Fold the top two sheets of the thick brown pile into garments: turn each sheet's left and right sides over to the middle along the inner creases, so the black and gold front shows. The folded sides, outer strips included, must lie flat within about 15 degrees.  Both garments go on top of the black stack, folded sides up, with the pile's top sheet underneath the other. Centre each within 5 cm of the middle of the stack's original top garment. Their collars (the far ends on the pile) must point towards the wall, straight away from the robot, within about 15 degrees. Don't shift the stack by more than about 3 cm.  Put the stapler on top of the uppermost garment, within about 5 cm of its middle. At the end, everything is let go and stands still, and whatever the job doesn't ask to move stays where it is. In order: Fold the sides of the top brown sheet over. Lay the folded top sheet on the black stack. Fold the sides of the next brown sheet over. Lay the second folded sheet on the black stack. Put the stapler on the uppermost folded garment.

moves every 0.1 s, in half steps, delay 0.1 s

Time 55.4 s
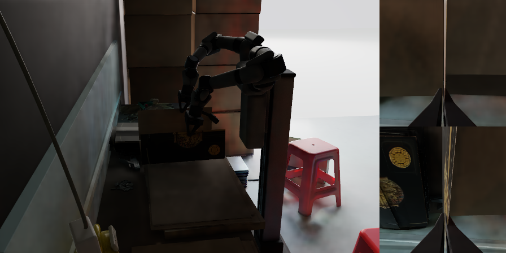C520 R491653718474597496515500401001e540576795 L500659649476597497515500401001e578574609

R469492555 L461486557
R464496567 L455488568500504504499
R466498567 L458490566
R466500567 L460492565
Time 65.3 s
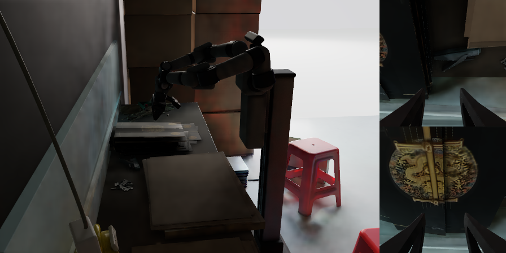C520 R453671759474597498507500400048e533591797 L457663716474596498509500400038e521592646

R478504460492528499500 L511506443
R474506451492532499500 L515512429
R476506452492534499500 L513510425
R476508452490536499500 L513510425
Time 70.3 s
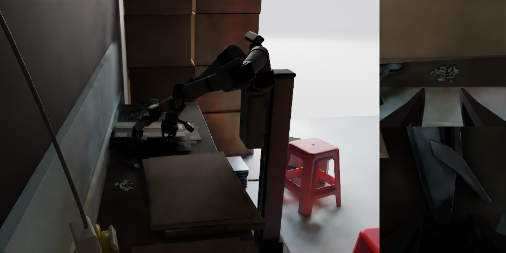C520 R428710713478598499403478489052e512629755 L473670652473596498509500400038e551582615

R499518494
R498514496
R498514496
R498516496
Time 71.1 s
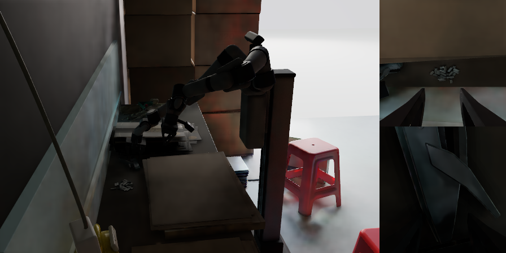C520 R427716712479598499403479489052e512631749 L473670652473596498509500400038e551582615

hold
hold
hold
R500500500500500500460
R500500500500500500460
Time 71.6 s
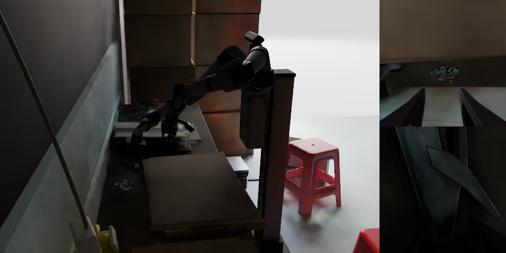C520 R427716712479598498403479489045e512631749 L473670652473596498509500400038e551582615

R500500500500500500462
R500500500498500500465
R500500500500500500465
R500500502500500500465
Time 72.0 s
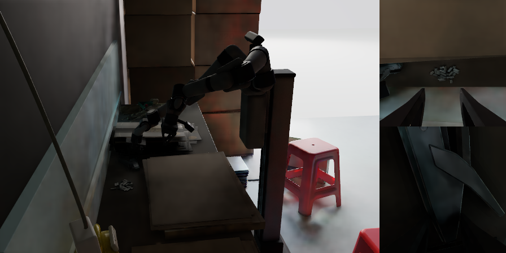C520 R427716712479598498403479489035e512631749 L473670652473596498509500400038e551582615

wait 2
R502498500
R500496498
R500480498
R500462496
R498442498
R490424503
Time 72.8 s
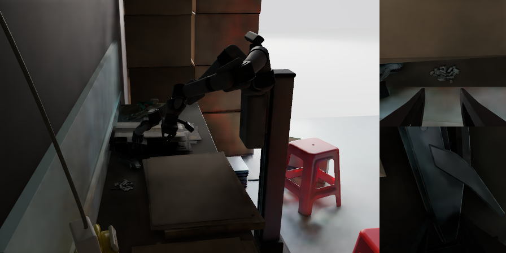C520 R429715711479598498403479488035e512631751 L473670652473596498509500400038e551582615

R487418505
R493420507
R495408506
R495392506
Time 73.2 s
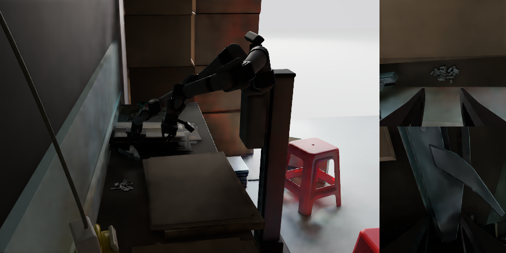C520 R428699711479598498403479489035e511624758 L473670652473596498509500400038e551582615

R490398521
R488416537
R492452564502502498490
R493470578
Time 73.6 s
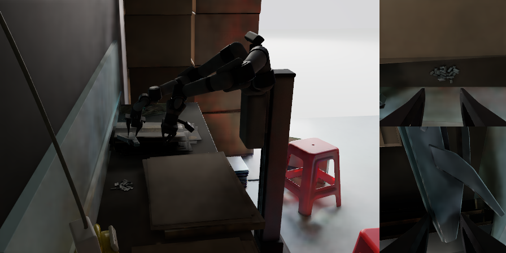C520 R427683714479598498403478488035e511616765 L473670652473596498509500400038e551582615

R497476578
R501476572500502498490
R512482567
R519488570
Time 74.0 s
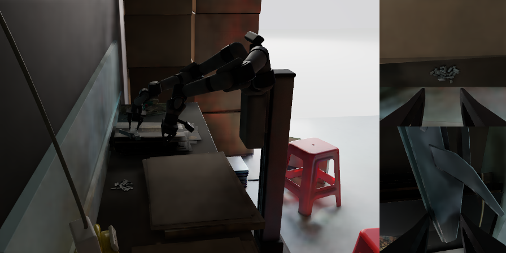C520 R428681729481598498403481489035e514613774 L473670652473596498509500400038e551582615

R525494571
R527502575
R527504573
R527504573502500498490
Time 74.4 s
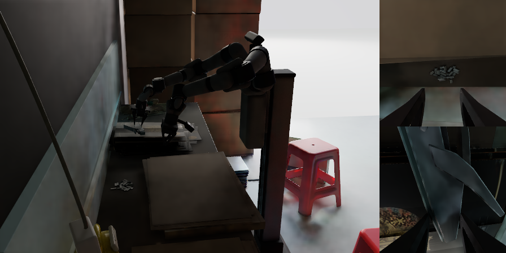C520 R433680742481598498402481489035e519611785 L473670652473596498509500400038e551582615

R527500571
R526496569e538490546
R526498569e538490544
R524500563500502498490
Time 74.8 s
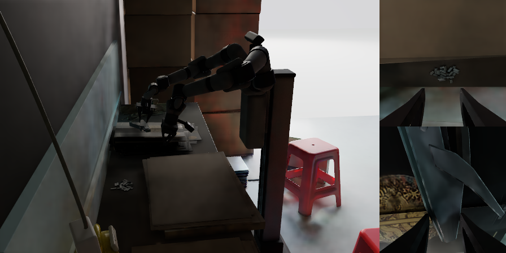C520 R439680755482598499402482488035e526608794 L473670652473596498509500400038e551582615

R520502548
R509502533
R502504522
R504508522
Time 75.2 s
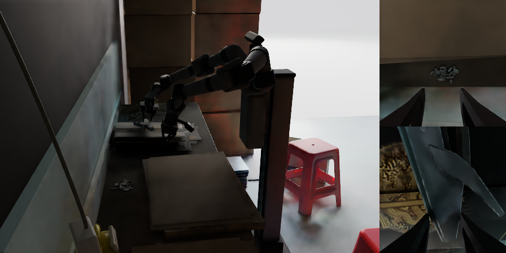C520 R442682764483599499402483489035e530607798 L473670652473596498509500400038e551582615

R504508522
R500504518
R497502514
R495504510
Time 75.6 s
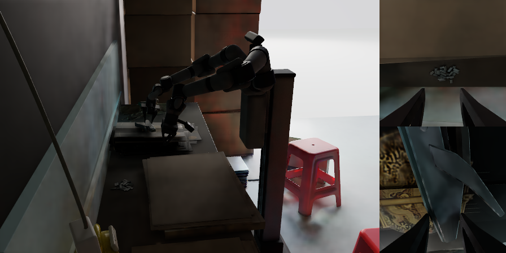C520 R444685766484599499402484488035e531607799 L473670652473596498509500400038e551582615

R495506512
R497508512
R497508510
R497506506
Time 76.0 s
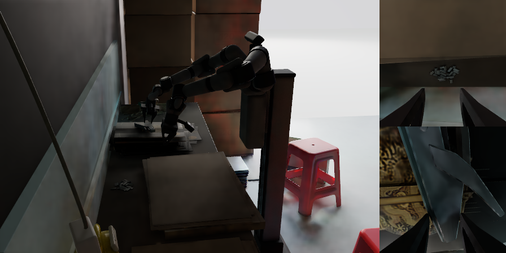C520 R443686767483598498402483488035e532608799 L473670652473596498509500400038e551582615

R499504506
R499502506
R501502506
R502502504
R500502504
hold
R500502504
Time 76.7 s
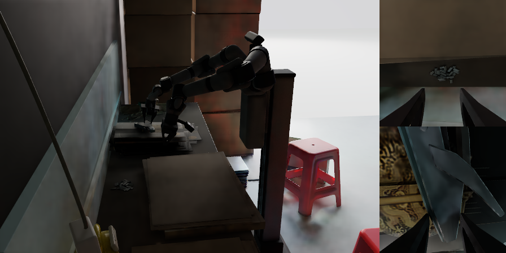C520 R443686768482598498402482489035e532608799 L473670652473596498509500400038e551582615

hold
hold
R502502500500500500520
R502502500500500500520
R502502500500500500518
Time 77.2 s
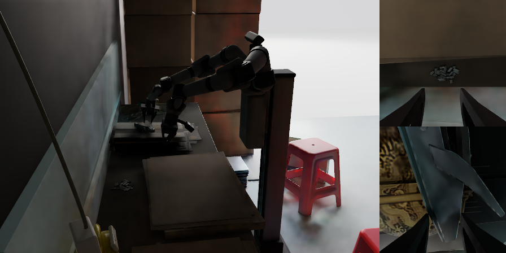C520 R443687768483598498402483489043e532608799 L473670652473596498509500400038e551582615

hold
hold
hold
hold
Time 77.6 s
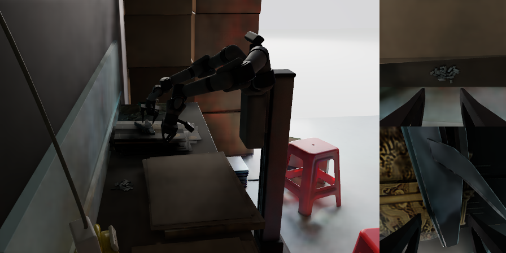C520 R443687768483598498402483489053e532608800 L473670652473596498509500400038e551582615

R500492498
R500484498
R512450499
R524418500
R549404511
R572412527
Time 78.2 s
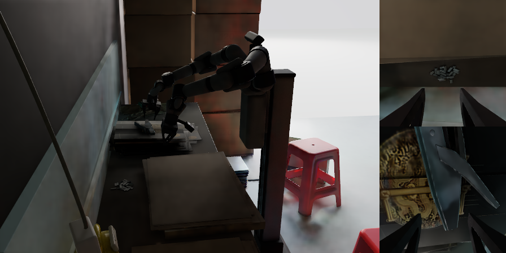C520 R446677767482598498402482488053e535602802 L473670652473596498509500400038e551582615

R571438531
R552454529
R525476514
R509490507
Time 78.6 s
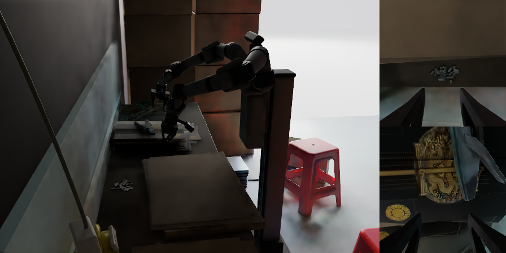C520 R458665771483598499402483489053e545590807 L473670652473596498509500400038e551582615

hold
hold
hold
hold
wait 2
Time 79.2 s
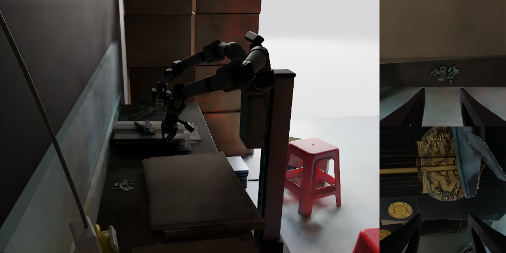C520 R459665772483598499402483489053e546589807 L473670652473596498509500400038e551582615

hold
hold
hold
hold
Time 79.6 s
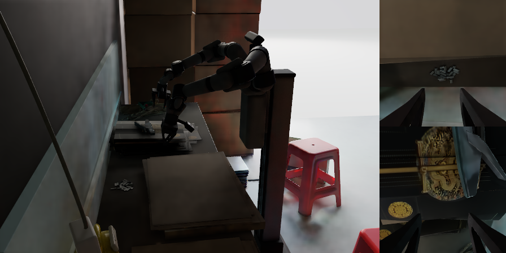C520 R459665772483598499402483489053e546589807 L473670652473596498509500400038e551582615

hold
hold
hold
hold
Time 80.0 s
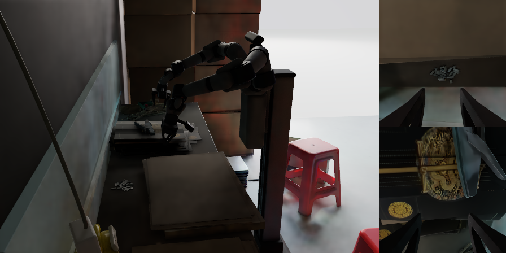C520 R459665772483598499402483489053e546589807 L473670652473596498509500400038e551582615

done
